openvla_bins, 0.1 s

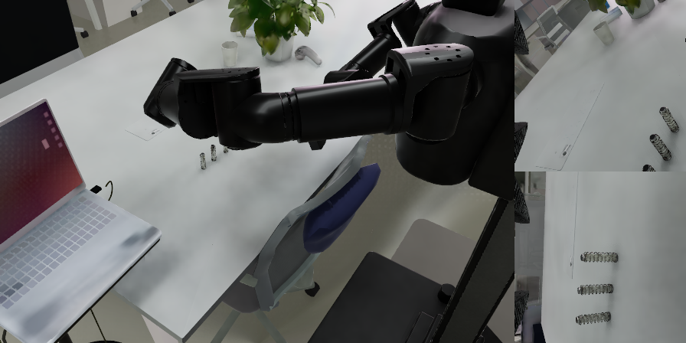R -34 -147 1390, -79 12 60, -43 59 -68, 65. L -205 -196 1290, -8 -15 99, -55 83 8, 64. Camera 945, 0 -75 -66

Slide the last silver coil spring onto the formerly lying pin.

done
